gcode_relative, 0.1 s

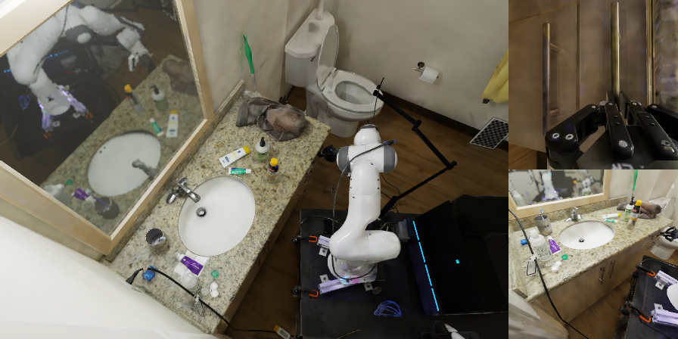R 595 87 -82, 9 94 -34, 17 32 93, 13. Camera -328 379 1484, 46 3 -89, 6 -100 -1

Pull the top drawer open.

G91 G1 X-5.9 Y-11.7 Z-0.2 A-1.9 B0.9 C0.0 S0.0
